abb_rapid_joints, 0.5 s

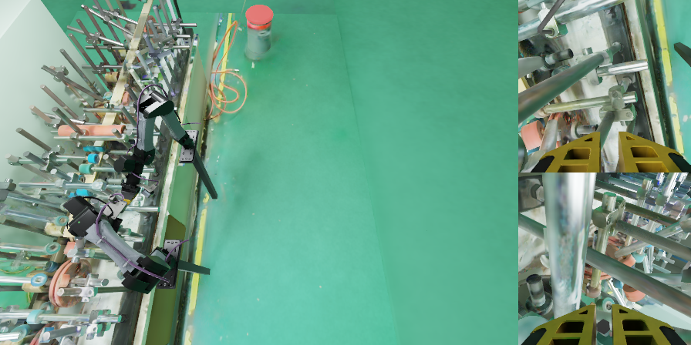R joints 54 91 34 29 -19 -117, 204 54 978, 24 87 -44, -17 48 86, 6. L joints -37 64 73 -81 -2 71, 173 189 1099, 26 -15 -95, -92 27 -30, 7. Camera -406 389 2034, 1 -42 -91, -100 -2 0
T_ROB_R: MoveAbsJ [53.6,91.0,34.0,29.4,-18.9,-116.9], vmax, fine, tool0;
T_ROB_R: g_MoveTo 5.7;
T_ROB_L: MoveAbsJ [-36.7,64.3,72.6,-80.9,-2.4,70.6], vmax, fine, tool0;
T_ROB_L: g_MoveTo 7.3;

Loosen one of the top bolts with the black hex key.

T_ROB_R: MoveAbsJ [53.4,90.6,33.8,28.6,-19.3,-117.5], vmax, fine, tool0;
T_ROB_R: g_MoveTo 22.4;
T_ROB_L: g_MoveTo 6.9;
